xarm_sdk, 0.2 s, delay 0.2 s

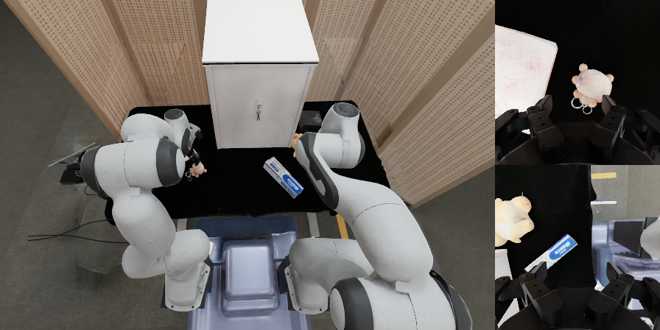R 332 -249 298, 0 0 -100, -100 0 0, 85. L 484 294 89, 0 0 -100, -51 -86 0, 71. Camera -146 19 1122, 51 -1 -86, 2 -100 2
right.set_servo_cartesian([332.4, -249.0, 298.5, -179.9, 0.0, -90.0])
right.set_gripper_position(849)
left.set_servo_cartesian([484.2, 294.5, 88.5, 179.7, 0.1, -30.6])
left.set_gripper_position(711)

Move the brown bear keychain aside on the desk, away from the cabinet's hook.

left.set_servo_cartesian([478.1, 267.7, 80.9, 180.1, 0.2, -50.1])
left.set_gripper_position(850)
